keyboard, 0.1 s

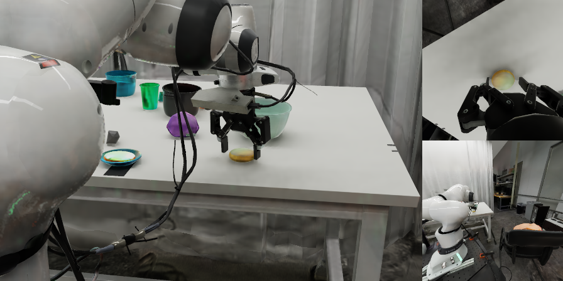R 69 430 1153, 6 99 9, -85 0 53, 81. Camera 442, 0 33 95, 100 0 0

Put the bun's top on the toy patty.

> x4
